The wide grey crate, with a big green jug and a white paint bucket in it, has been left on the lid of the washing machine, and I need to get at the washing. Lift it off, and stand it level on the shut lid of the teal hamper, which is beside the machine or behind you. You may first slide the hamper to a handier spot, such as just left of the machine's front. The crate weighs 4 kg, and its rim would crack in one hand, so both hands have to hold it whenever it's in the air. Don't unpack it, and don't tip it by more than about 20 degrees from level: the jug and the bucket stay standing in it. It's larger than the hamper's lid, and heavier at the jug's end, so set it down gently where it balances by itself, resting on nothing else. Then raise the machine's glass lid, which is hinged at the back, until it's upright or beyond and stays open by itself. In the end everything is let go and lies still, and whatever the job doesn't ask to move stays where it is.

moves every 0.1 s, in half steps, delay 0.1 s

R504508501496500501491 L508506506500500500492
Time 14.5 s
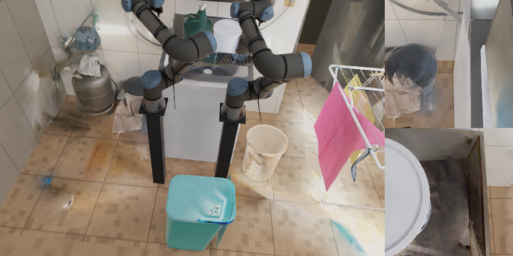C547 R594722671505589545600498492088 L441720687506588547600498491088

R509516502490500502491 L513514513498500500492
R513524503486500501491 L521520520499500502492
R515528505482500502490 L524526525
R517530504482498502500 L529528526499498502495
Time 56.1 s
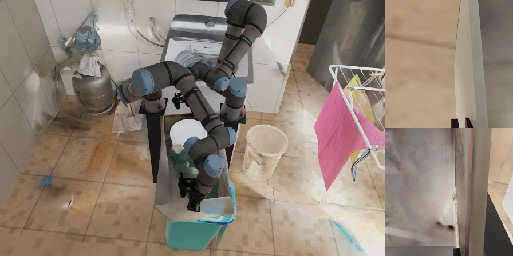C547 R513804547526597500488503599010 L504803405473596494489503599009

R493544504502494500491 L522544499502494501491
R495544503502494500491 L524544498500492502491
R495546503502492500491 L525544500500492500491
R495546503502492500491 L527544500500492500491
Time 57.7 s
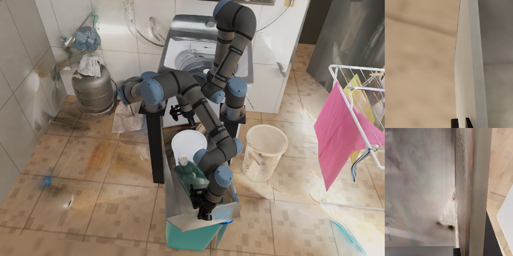C547 R509823547526597504477503597010 L516822404474596491478503598009

R497542505502494500491 L526540504500492500491
R497544505502494500491 L528542504500492500491
R497544505502494500491 L528544504500492500491
R495544505502492500491 L526546504500492502491
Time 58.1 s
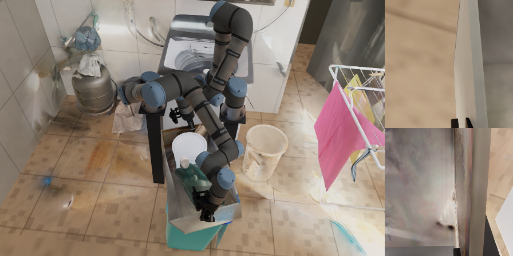C547 R509828546526597504475503597010 L519827404474596490476503597009

R495544505502492500491 L526546504502492501491
R497540505500494500491 L524542505502494501491
R497540505500494500491 L524540505502494501491
R497542505 L524540505
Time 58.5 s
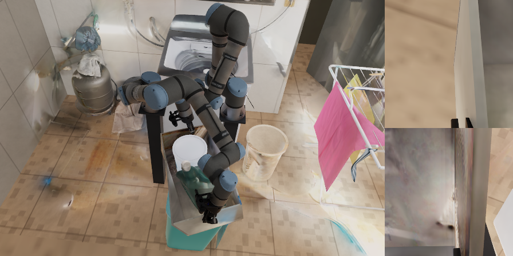C547 R508833546526597505472502596010 L522832405474596490473503596009

R497544505502494500491 L524542505500494500491
R497544505502494500491 L524544505500494500491
R497546505502494500491 L524544507500492500491
R499546504502494500491 L524546507500492500491
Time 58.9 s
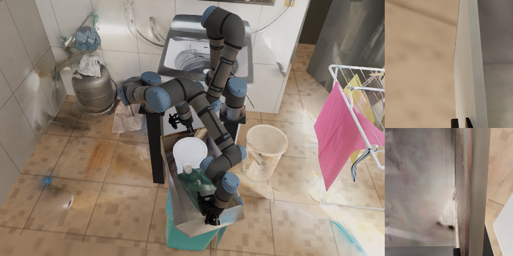C547 R507837546525597505470503595010 L525836405475596489471503596009

R499546506502494500491 L522546507500494502491
R499542506502494500491 L520544506500494502491
R499540506 L518542506
R501536504 L515538505
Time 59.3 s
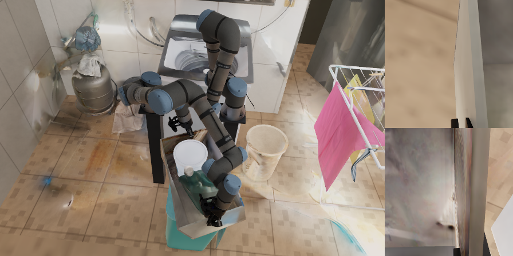C547 R507842546525597506467503594010 L528841405475596488468503595009

R501534504502496500491 L513536505502496500491
R501532504 L511532504
R501530504 L511530504
R501528504502496500491 L511528504
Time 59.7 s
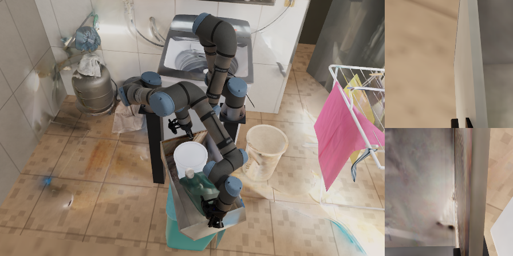C547 R506846546525597507466502594010 L530845405475596488467503594009

R501526504 L509526504500496502491
R501524504 L509524504
R501522504 L507520503
R501520504 L505518503
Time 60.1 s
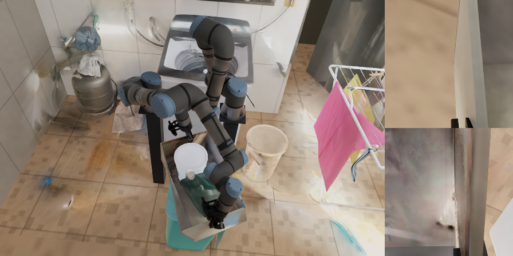C547 R506849546525597507465502594010 L531848406475596488466503594009

R501518504 L505518503
R501516504500498500491 L505516503
R501514504 L505514503
R501512504 L503514503
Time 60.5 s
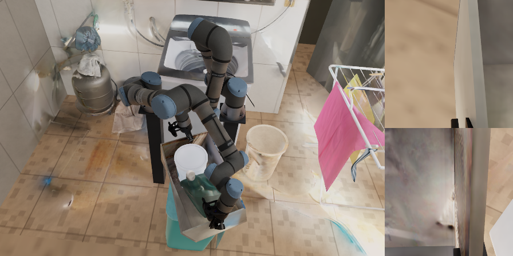C547 R506851546525597507465502593010 L532850406475596488465503594009

R501512504 L503512503
R501510506 L503512503
R501510506 L503512503502498500491
R501510506 L503512503
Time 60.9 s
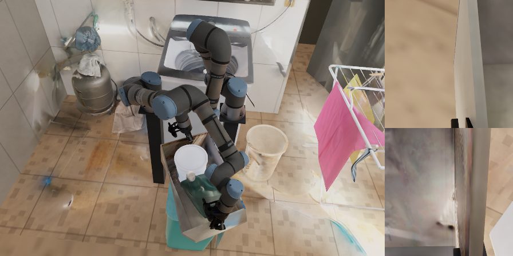C547 R506853546525597507464503593010 L532851406475596488465503594009

R501510506 L503512503
R501510504 L502510501
R501510504 L502510501
R501510504502498500491 L502510501
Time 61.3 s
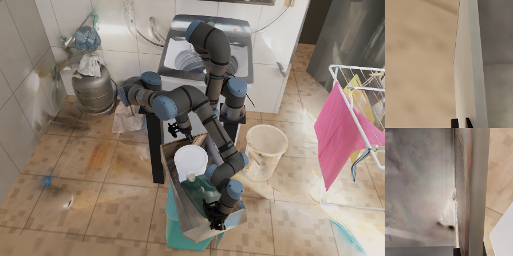C547 R506853546525597507464503593010 L533852406475596488465503594009

R503510503 L502510501
R503510505 L503510503
R503508505 L503508503
R501506506 L500506502
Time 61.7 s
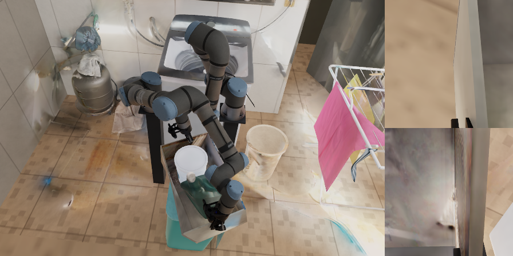C547 R506854546525597507464503593010 L533853406475596488465503594009

R501504506 L500506502
R501504506 L500504502
R501502504
R501502504
